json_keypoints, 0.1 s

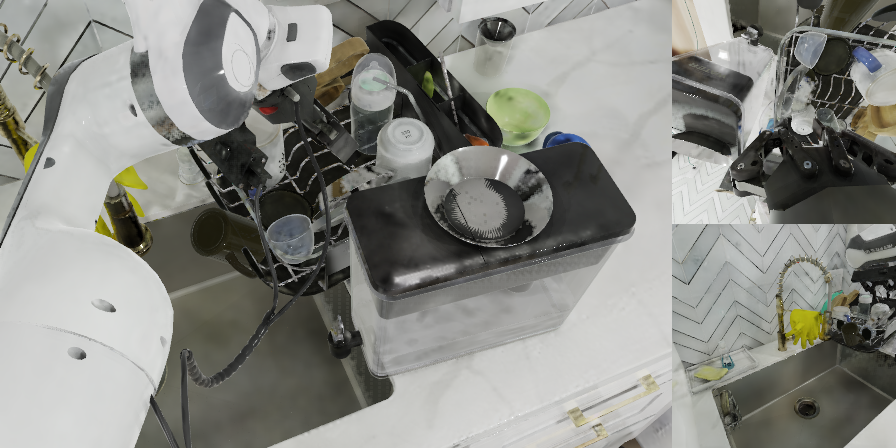R 734 254 232, 35 -35 -87, 45 88 -16, 47. Camera 259 7 832, 51 27 -82, 46 -89 -1
{"arm": {"points": [692.0, 295.1, 336.1, 719.4, 224.4, 237.2, 749.6, 282.9, 226.3]}}

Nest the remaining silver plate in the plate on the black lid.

{"arm": {"points": [696.3, 294.0, 325.4, 723.7, 226.8, 224.1, 754.0, 285.4, 215.3]}}
